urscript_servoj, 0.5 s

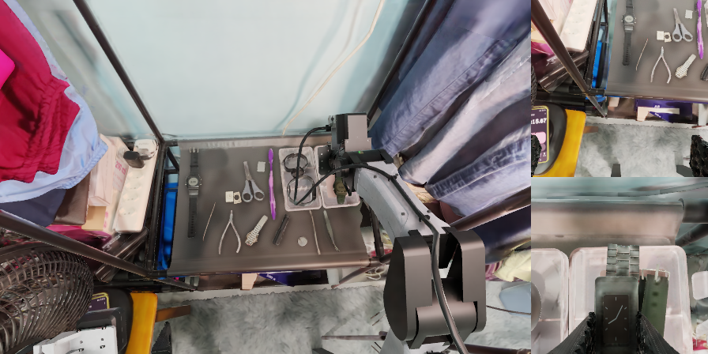R joints -1 117 83 -23 2 1, 505 -206 51, 52 -5 -85, -6 -100 2, 25. L joints -10 40 76 -83 -6 -8, 149 185 300, 69 0 -73, 0 -100 0, 94. Camera 152 8 754, 41 -5 -91, -11 -99 0
servoj([-0.0175, 2.0479, 1.4466, -0.4093, 0.0376, 0.0182]) # right
rq_move(187) # right
servoj([-0.1761, 0.6990, 1.3340, -1.4478, -0.1132, -0.1350]) # left
rq_move(0) # left

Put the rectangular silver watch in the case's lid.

servoj([-0.0175, 2.1189, 1.4329, -0.3755, -0.0078, -0.0061]) # right
rq_move(218) # right
